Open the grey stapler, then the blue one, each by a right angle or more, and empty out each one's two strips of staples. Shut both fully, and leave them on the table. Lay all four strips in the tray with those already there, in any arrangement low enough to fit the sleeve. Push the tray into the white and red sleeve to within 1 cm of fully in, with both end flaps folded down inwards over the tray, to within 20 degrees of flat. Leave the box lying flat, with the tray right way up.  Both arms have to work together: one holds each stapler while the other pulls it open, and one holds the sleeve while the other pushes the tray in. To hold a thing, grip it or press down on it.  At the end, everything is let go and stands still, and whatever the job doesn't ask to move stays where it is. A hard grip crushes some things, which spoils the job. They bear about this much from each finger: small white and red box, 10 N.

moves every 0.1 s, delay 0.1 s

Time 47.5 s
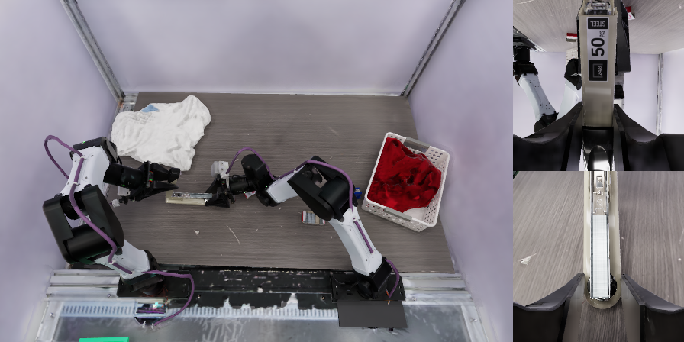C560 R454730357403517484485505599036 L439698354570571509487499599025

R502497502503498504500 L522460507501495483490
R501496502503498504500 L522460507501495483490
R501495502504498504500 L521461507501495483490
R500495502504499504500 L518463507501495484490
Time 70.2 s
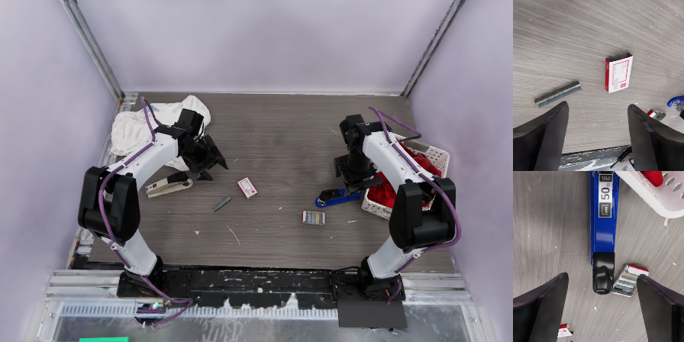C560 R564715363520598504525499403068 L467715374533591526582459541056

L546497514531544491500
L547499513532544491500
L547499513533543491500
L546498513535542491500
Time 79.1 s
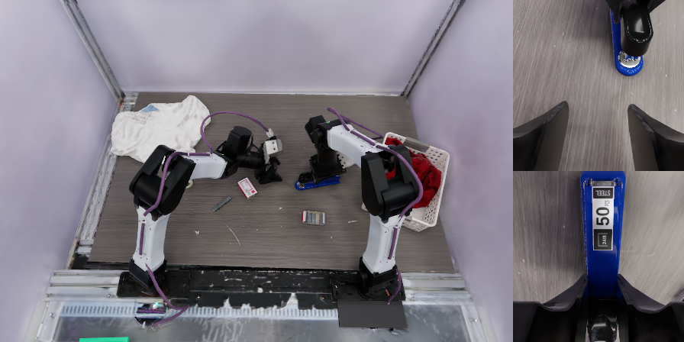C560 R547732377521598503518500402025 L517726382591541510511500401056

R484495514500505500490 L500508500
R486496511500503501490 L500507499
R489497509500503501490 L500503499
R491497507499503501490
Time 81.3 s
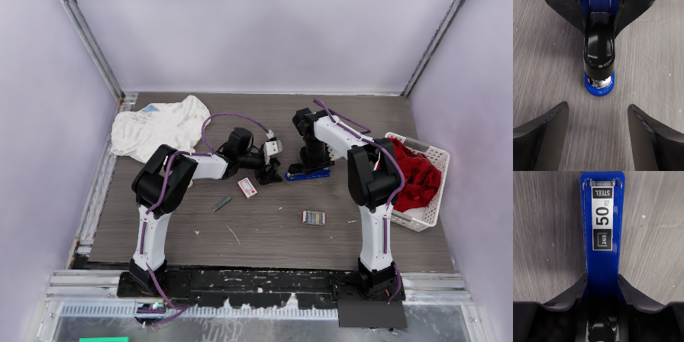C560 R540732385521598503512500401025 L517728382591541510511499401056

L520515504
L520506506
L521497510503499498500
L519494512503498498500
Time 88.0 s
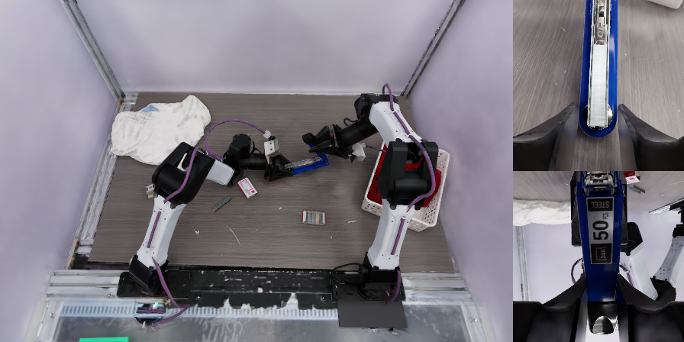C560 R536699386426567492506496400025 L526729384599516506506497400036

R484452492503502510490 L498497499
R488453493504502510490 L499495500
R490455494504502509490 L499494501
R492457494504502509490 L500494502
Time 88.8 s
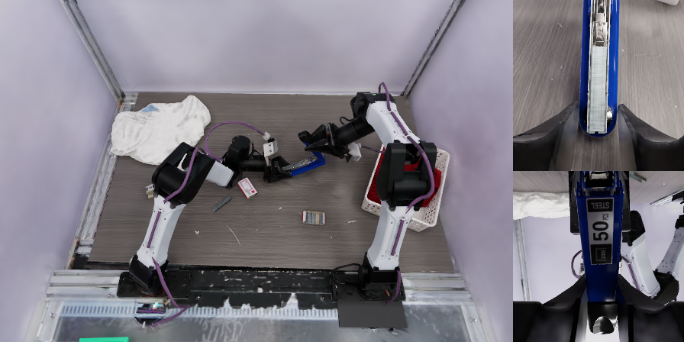C560 R533696385424565493506495400025 L525729384599515506506498400036

R496470495503501506490
R498482497501501504490 L499506500
R500492498 L498512499496500502500
R501499500 L498514498496500503500
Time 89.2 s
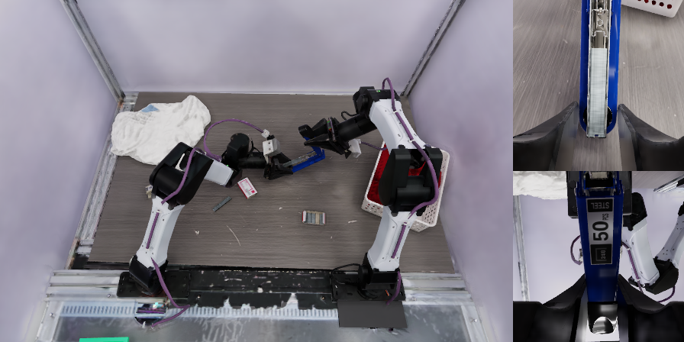C560 R532687384421561496505499400025 L526724384599512506506502400036

R502500500 L498514498496500503500
R503501500 L498514498496500503500
R502501500 L498514498496500503500
R502501500 L498513498496499503500
R502501500 L499513498496500503500
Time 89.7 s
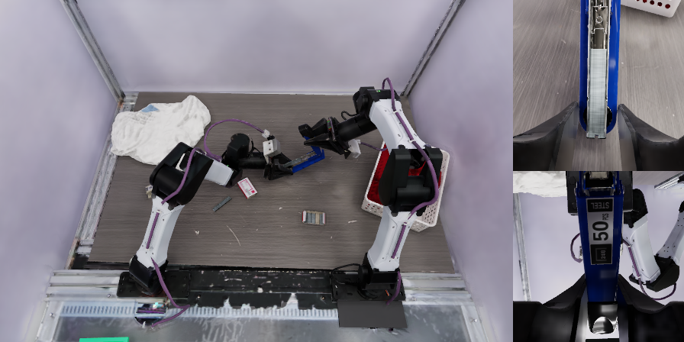C560 R531687384420560495505498400025 L526724384599512505505502400036

R502502500 L499512498496500502500
R502501501 L498511499497499502500
R502501501 L498510500497499502500
R502501501 L498510500497499502500
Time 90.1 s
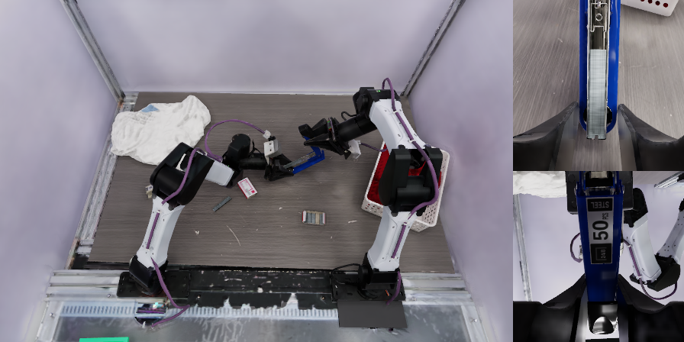C560 R531687384420560495504497400025 L526725383599513504504501400036

R501501501 L498509500498499502500
L498507500
L498507500
L498507500
L498506500
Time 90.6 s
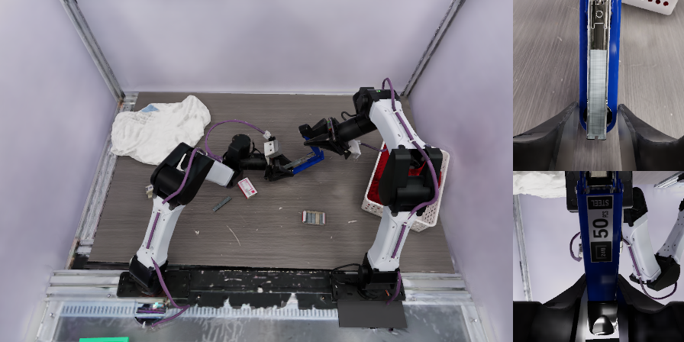C560 R531687384420560495504497400025 L526726383599513504504500400036

L498506500
L498505500
L498504500
L498504500
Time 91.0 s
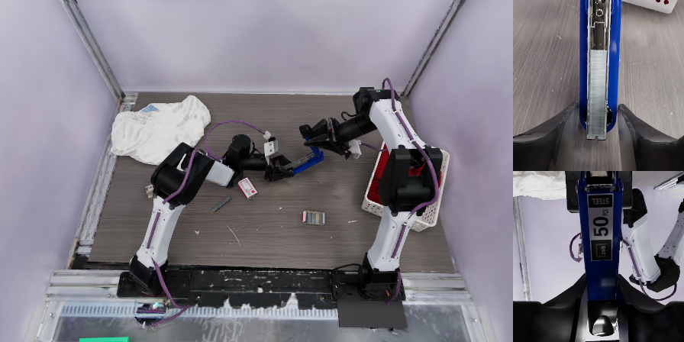C560 R532687384421561495504497400025 L526726383599513504504500400036

L498503501
L499503501
L499503501
L499502501
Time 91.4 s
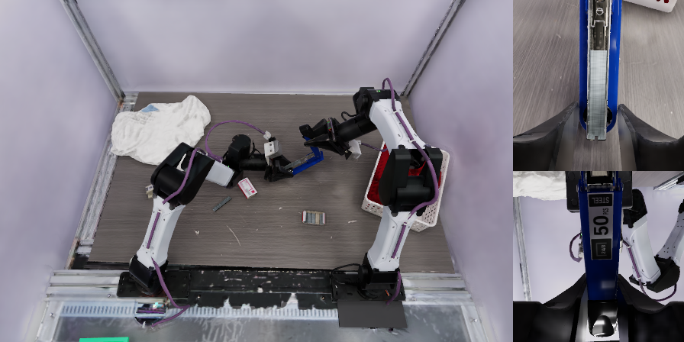C560 R532687384421561495504497400025 L526727383599514504505500400036

L499502500
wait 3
L499501500499500500520
L499501500499500500520
L500496500501501498515
R500504501 L506477501507503494500
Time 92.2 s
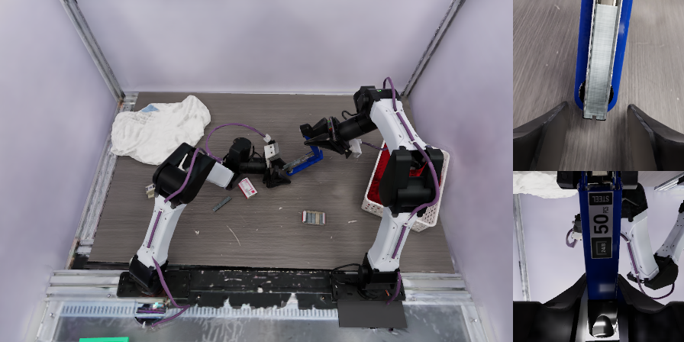C560 R532686384421561496504499400025 L524734383598521507509493401055

R500507501 L507473502508503493500
R500507501 L507474502508503494500
R500507501 L496469501507503494500
R500507501 L484466500506503494500
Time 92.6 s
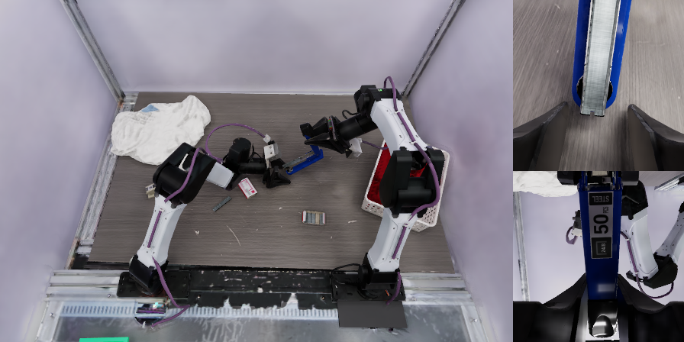C560 R532685384421561497504500400025 L524734383598520507508494401055

R500507501 L471464493505501498500
R499507501 L463464489504499501500
R500507501 L463470472501497510486
R500506501 L466479456498495518486
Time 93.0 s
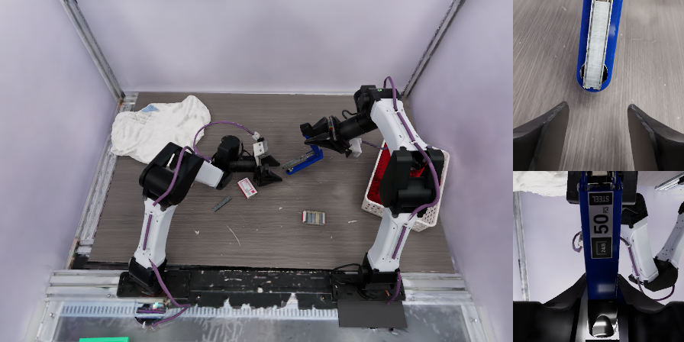C560 R532685384421561496504500400025 L515727381598520509511494401054

R494503505506493505490 L464491447494492525480
R488499509514487510490 L461500445492489529489
R478498514522482514490 L459509444490488532492
R470496515527480516490 L454516444488486534500
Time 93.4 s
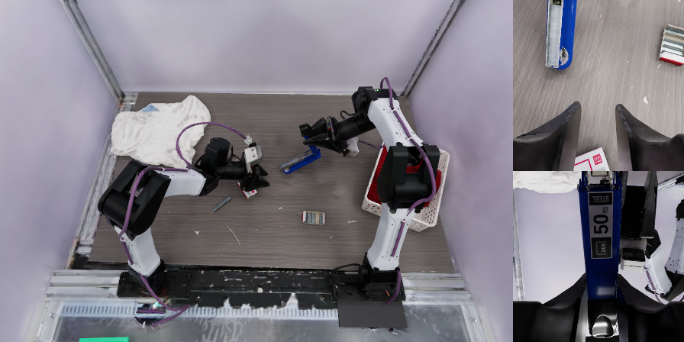C560 R531688386418557494510504401025 L504717368592537516520495402032

R462498512530479517490 L463519459490489527500
R459501511533479518490 L474520475492493519500
R460508513535481518490 L483520489494496512500
R462514516536483518490 L490518494496499508500
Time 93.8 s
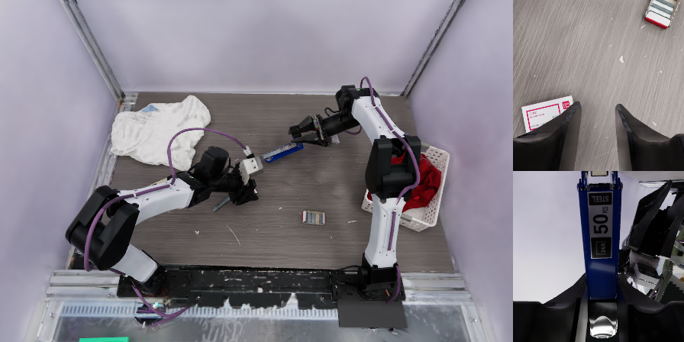C560 R520691390412547490526529408025 L496718357580556522530493405032

R463520518537485517490 L494513495498500505500
R463524519537487517490 L496510496499501504500
R464528519536489516490 L497509496499501503500
R466531518535490515490 L499506497
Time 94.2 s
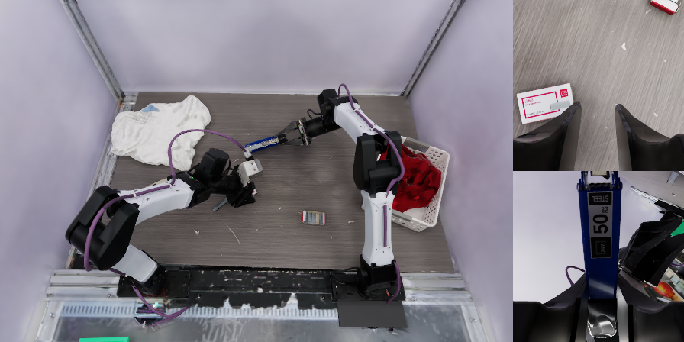C560 R510700394408538489532557424025 L493720356577560522532493406032

R476522513526493511490 L501503498
R485513509518496507490 L501501499
R493503505511498503490 L502499499
R496499503508499502490 L502499500
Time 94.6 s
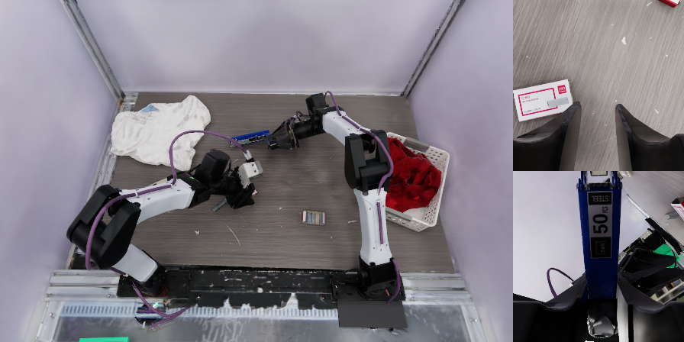C560 R504708398405531490530573439025 L493722355576561521532493405032

R496498502507499501490 L502499500
R496498502506499501490
R497498501505499501490
R497499500504499501490
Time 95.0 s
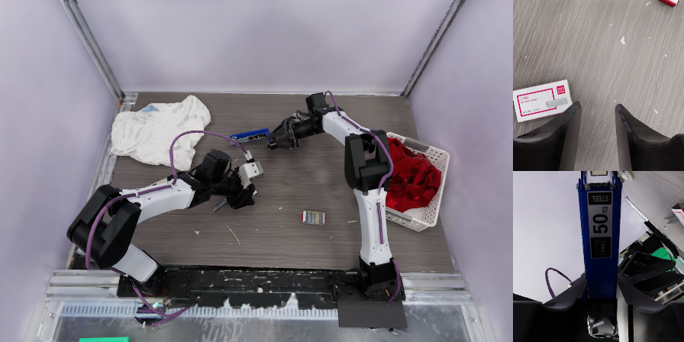C560 R503707398405530491530576442025 L493722355576561521531493405032

R498499499 L501498501
L501498501
L501498501
L501498501
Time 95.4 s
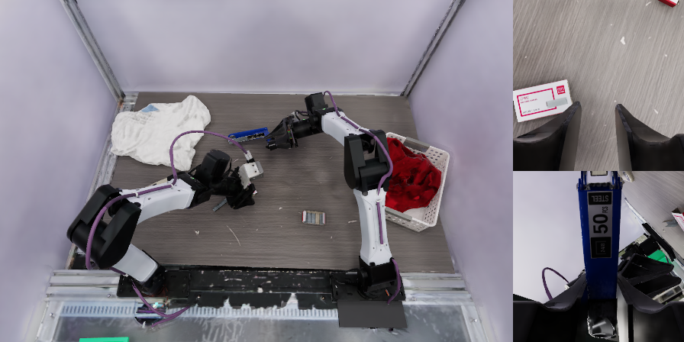C560 R503708398405530491530578445025 L493722355576561521531493405032

R500498500 L501498501
R500498500
R500498500
R500498500
R500498500
R500498500
R500498500
R500498500
R500498500
R501498500
R500498500
R500498500
hold
R501503499502499499490
R502508498505498499490
R503512497508496499490
R503515497509496499490
R503516497508496498490
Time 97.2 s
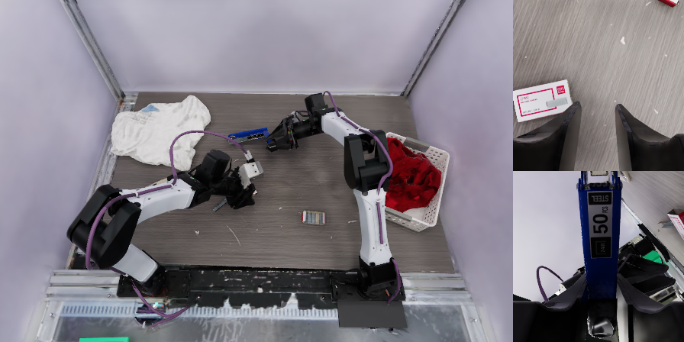C560 R503708397405530490531580449025 L493722355576561521531493405032

R502518498508497498490
R502519499507497498490
R502521499507497497490
R502522499506497497490
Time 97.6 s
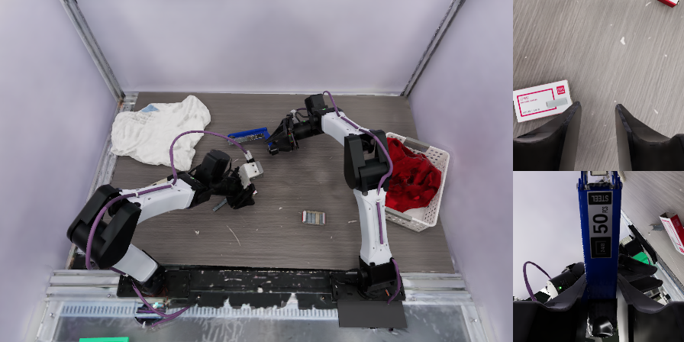C560 R503709396405531490532584457025 L493722355576561521531493405032

R502521499503498497490
R501518501501499497490
R501516502500500497490
R501514502500500497490
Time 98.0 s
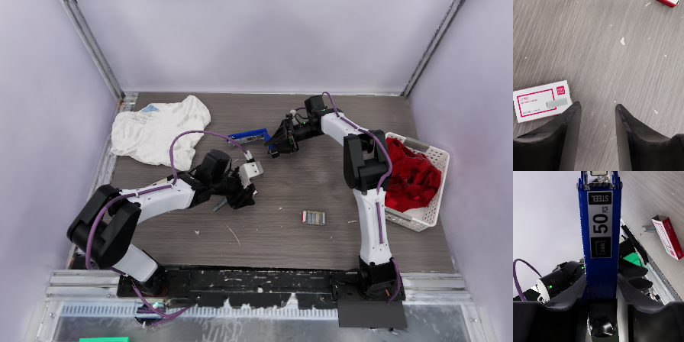C560 R504711395406531489533586461025 L493722355576561521531493405032

R501514502500500497490
R501512503499500497490
R500508503500501497490
R501505502499501497490
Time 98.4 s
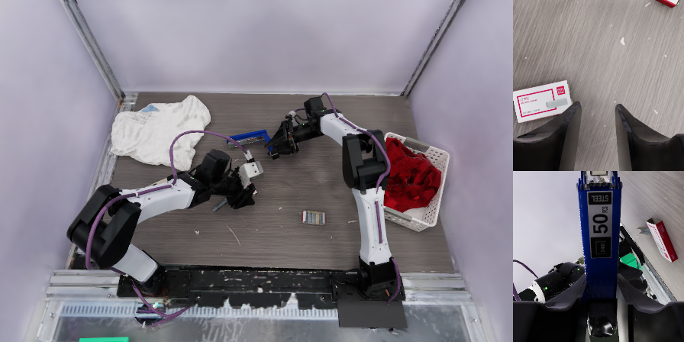C560 R504713396406531488533586462025 L493722355577561521531493405032

R501505500499501497490
R501505500499501497490
R501505500498501497490
R501504500498501497490
